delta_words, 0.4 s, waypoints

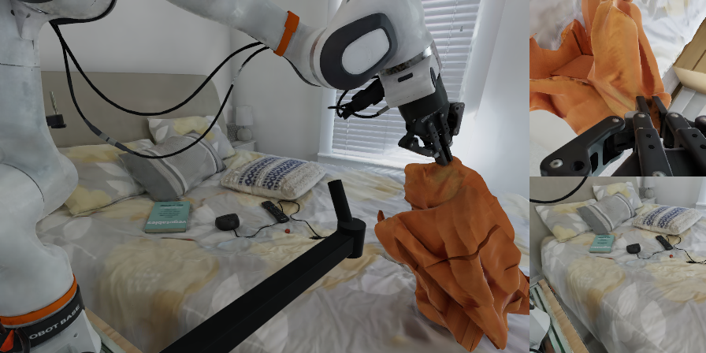R 339 140 523, 55 82 15, 79 -57 22, 11. Camera 585, 0 32 95, 100 0 0

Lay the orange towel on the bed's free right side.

R left 70 down 70 near 10 tipnear 1 tipleft 4 close 10
